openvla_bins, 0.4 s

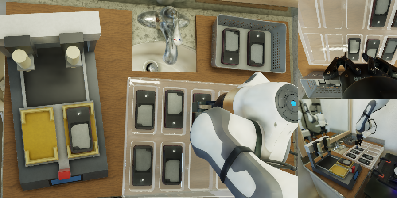R 166 28 869, -24 6 97, -97 -5 -24, 66. Camera 868, 23 -7 -97

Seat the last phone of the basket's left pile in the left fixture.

152 85 120 128 129 130 192
